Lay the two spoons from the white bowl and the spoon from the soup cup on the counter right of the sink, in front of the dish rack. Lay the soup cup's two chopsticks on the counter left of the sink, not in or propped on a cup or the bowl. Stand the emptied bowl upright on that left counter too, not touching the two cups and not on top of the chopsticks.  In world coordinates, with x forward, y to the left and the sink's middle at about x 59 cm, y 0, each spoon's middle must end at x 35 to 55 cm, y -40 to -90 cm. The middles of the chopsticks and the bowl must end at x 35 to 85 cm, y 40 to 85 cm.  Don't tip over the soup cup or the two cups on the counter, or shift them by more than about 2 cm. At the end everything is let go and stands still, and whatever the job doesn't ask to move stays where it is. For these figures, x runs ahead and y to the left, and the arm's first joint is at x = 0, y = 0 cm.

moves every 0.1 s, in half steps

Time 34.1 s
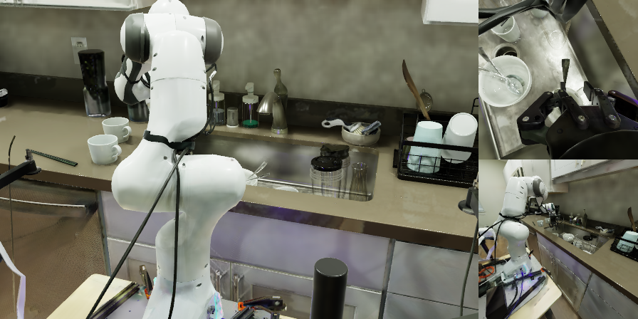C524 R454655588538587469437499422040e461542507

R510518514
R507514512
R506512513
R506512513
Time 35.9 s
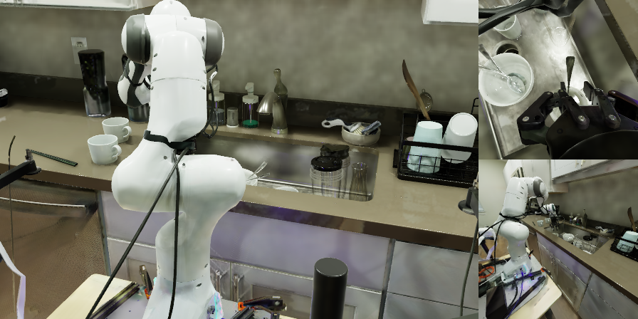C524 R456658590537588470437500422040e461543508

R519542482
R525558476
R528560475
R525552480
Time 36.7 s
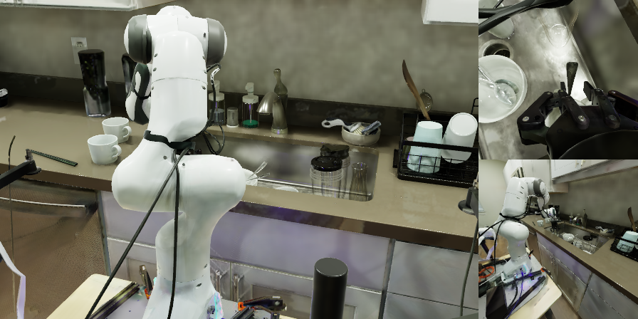C524 R461669584535589470438499422040e462543508

R512528500
R511526502
R511526502
R511526502
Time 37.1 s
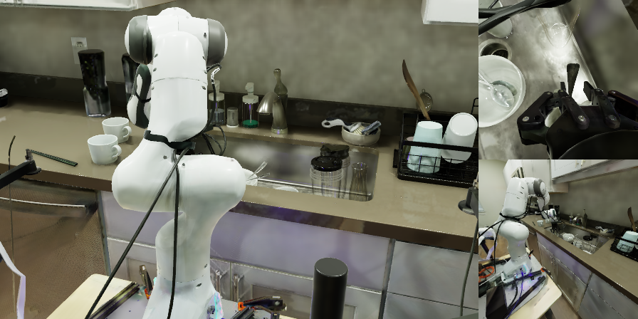C524 R462672584535589470438498422040e463543508

R509522504
R507518504
R506514506
R503510507
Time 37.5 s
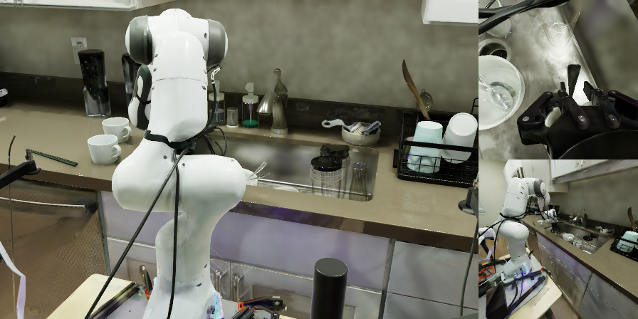C524 R462673583535589470438498421040e463544509

R503510507
R505510508
R503510507
R501508506
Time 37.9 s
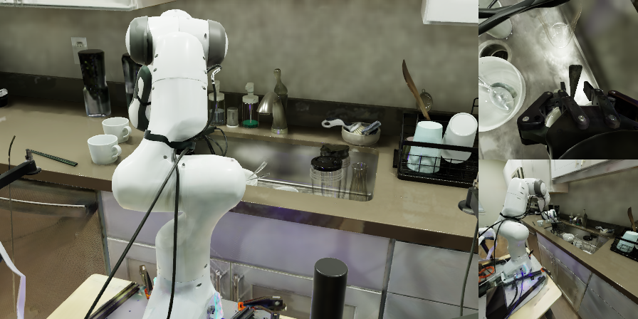C524 R463674583536588470438500422040e463544509

R498504506
R497500505
R497498505
R498496503
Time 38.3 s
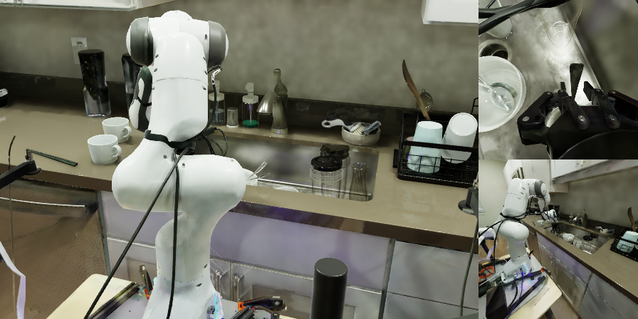C524 R463675584536588471437500422040e463544509

hold
hold
hold
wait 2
R499498497498500499461
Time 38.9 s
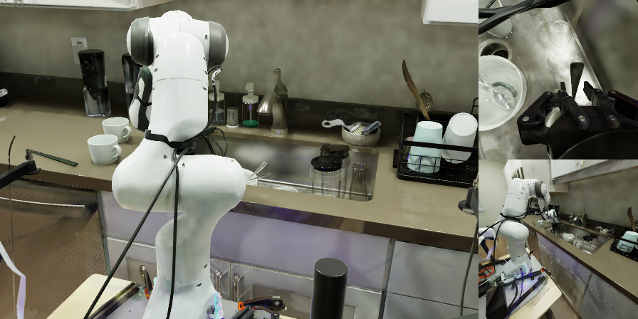C524 R463675584536589471437500422039e463545510

R499498497498500499461
R501498498498500499463
R501498498498500499472
R501498498498500499481
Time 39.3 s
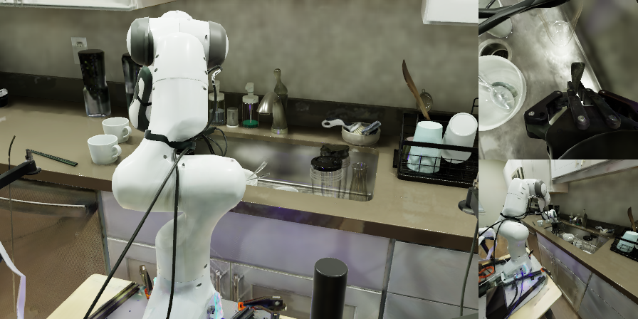C524 R463675584536588471437500422013e463545510

R501498498498500499487
R501498498498500499487
R500500500500500500487
hold
